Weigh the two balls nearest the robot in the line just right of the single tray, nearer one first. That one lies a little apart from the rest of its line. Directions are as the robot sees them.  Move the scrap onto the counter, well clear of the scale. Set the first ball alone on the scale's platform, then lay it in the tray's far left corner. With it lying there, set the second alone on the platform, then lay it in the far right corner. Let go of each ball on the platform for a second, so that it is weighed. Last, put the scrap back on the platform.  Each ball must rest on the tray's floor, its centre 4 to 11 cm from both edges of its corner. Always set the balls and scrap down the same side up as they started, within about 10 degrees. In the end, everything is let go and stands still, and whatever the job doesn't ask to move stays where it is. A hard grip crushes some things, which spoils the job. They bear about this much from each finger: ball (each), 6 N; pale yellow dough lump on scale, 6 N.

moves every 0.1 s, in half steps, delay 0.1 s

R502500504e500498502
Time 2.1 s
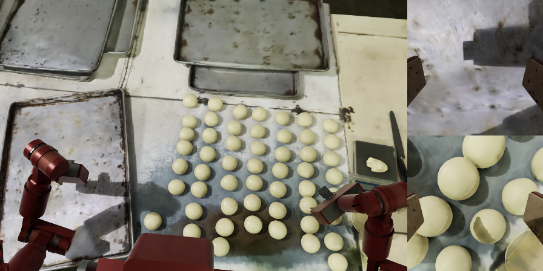C563 R602757318500596528581484556074e628745267 L396768336500600504600501490074e380750292

R510496517500498498500e503494508
R521494532500494498500e503490514
R532492547500492498500e506486520
R541490557500492496500e508480525
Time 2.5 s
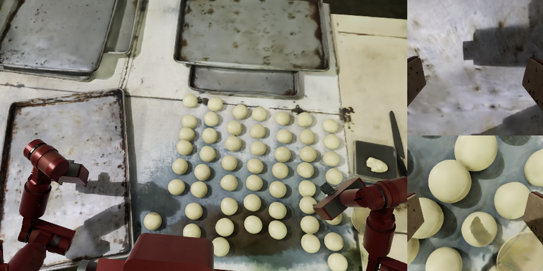C563 R606756324500596526579484559074e629743270 L396768336500600504600501490074e380750292

R550488566500490496500e509476529
R558488569498488496500e509472533
R568490570497488494500e509468535
R574490570497486492500e511466535
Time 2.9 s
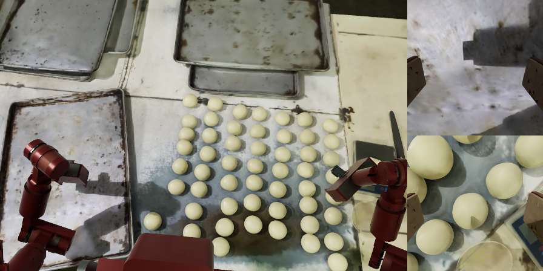C563 R618754338500597525572483567074e630738276 L396768336500600504600501490074e380750292

R580492565495484492500e511462537
R583494559494484495500e511460535
R583496551494484495500e511460533
R580498543493482493500e511460531
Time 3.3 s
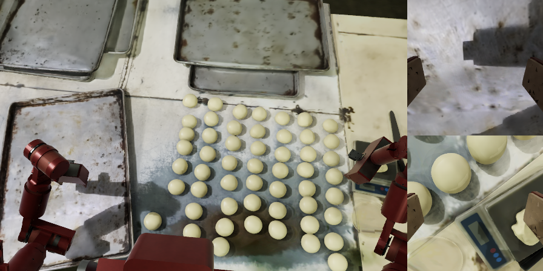C563 R636754351502598520562484577074e633730283 L396768336500600504600501490074e380750292

R577500533491482493500e511460529
R573504526490482495500e508460527
R566506518490482497500e508462523
R557504511492484497500e508468517
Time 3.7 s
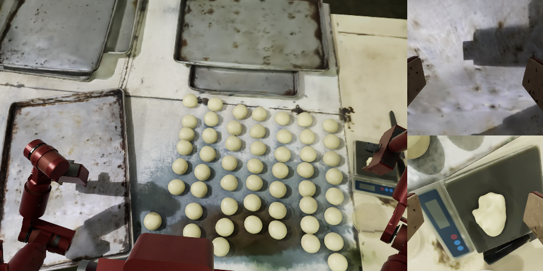C563 R651755356502599512548488587074e634722289 L396768336500600504600501490074e380750292

R547504506494486497500e507472513
R537504505494488499500e505476512
R526504504496490498500e503482510
R516500503498494498500e503490506
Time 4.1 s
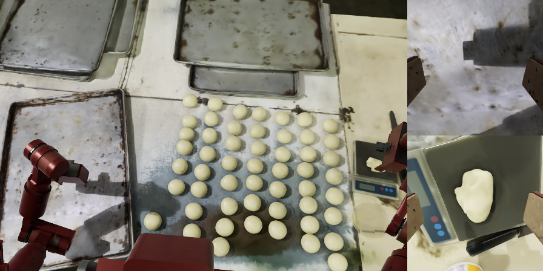C563 R659756357503600508540492591074e636717291 L396768336500600504600501490074e380750292

R508500501e502494502
R504498502
hold
hold
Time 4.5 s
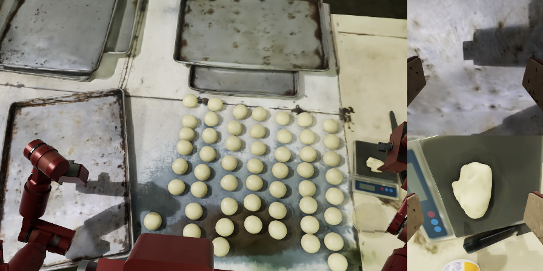C563 R660757357503600507539492592074e635716292 L396768336500600504600501490074e380750292

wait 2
R506514501498504500500e496500502
R508542501494508503500e485500509
R506546501492506505500e483500512
R500522502e493498507
hold
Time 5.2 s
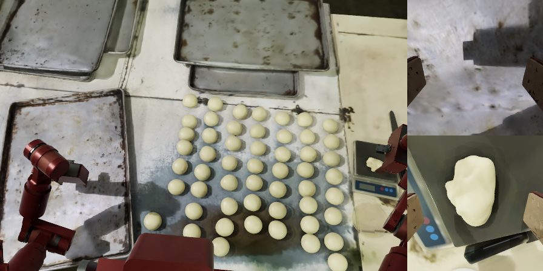C563 R661764357501600503543497590074e634716293 L396768336500600504600501490074e380750292

hold
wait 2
R500512500500500500495
R500524500500500500495
R498526500500502500494
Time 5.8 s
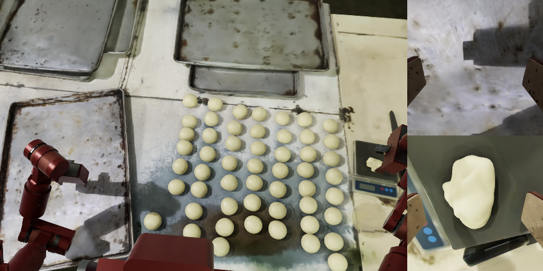C563 R662765357501600504542496590070e634717293 L396768336500600504600501490074e380750292

R498526500500502500494
R498524500500500500495
R498516500
R500510500
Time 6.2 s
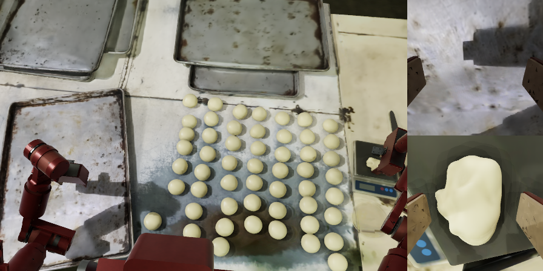C563 R661770358502600504543496590063e633719292 L396768336500600504600501490074e380750292

R500510500
R500506500500500500495e488506503
R500502500500500500495e490504505
R500502500500500500494
